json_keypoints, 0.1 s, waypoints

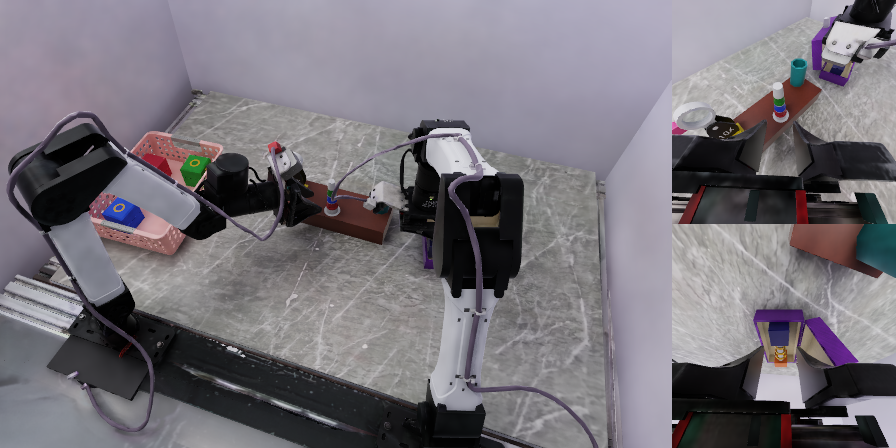R 382 -217 77, 0 0 -100, 97 25 0, 52. L 356 49 105, 68 -71 -21, -73 -69 -2, 43. Camera -211 -204 799, 59 21 -78, 33 -95 -1
{"right": {"points": [381.7, -216.0, 197.5, 347.1, -225.7, 77.5, 416.6, -207.4, 77.5]}, "left": {"points": [275.0, 133.6, 129.2, 333.0, 26.9, 103.8, 379.0, 70.3, 105.2]}}

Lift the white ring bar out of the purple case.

{"right": {"points": [380.3, -218.7, 177.5, 345.5, -227.7, 57.4, 415.8, -210.5, 57.6]}, "left": {"points": [273.7, 132.8, 128.8, 331.9, 26.0, 103.4, 378.3, 70.2, 104.9]}}
